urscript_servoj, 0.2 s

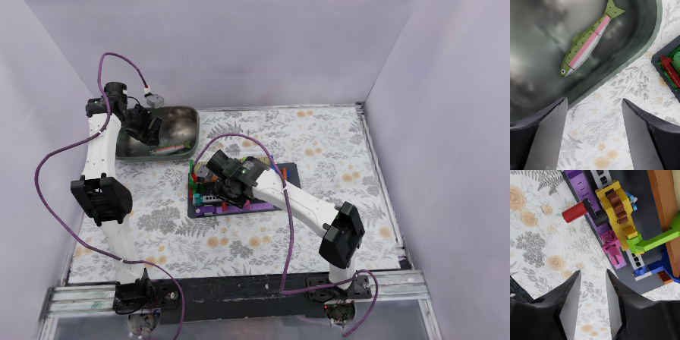R joints 52 108 101 -63 0 -15, 258 9 165, 22 28 -93, 91 -39 10, 29. L joints 4 132 137 -73 20 38, 502 310 169, 39 -32 -87, -60 -80 2, 59. Camera -81 -27 966, 48 -3 -88, -4 -100 1
servoj([0.9017, 1.8773, 1.7687, -1.0924, -0.0052, -0.2700]) # right
rq_move(175) # right
servoj([0.0784, 2.2972, 2.3935, -1.2719, 0.3511, 0.6550]) # left
rq_move(94) # left

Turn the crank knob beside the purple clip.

servoj([0.9559, 1.9158, 1.7779, -1.0073, 0.1196, 0.0297]) # right
rq_move(173) # right
rq_move(92) # left
